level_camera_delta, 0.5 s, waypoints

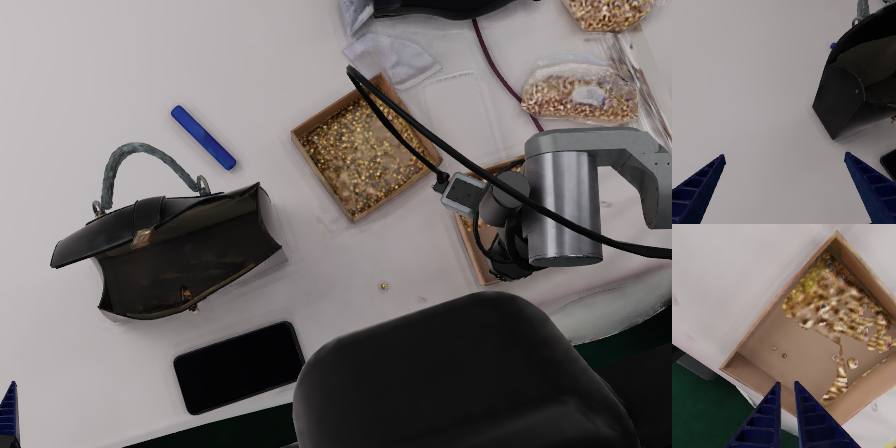R 227 1027 145, -1 100 1, 48 -1 88, 14. L -401 898 -29, 8 59 81, 100 -2 -9, 103. Camera 1096, 0 99 16, 100 0 0

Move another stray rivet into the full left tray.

R505554495498498500499
